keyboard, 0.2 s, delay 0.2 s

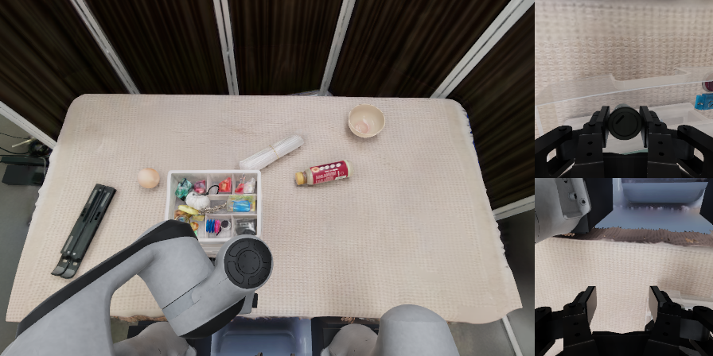R 11 566 -111, 15 95 27, -99 16 0, 48. L -92 736 64, -19 98 7, -98 -20 5, 27. Camera 842, -1 93 37, 100 1 0

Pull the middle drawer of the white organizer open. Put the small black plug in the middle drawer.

L> x27
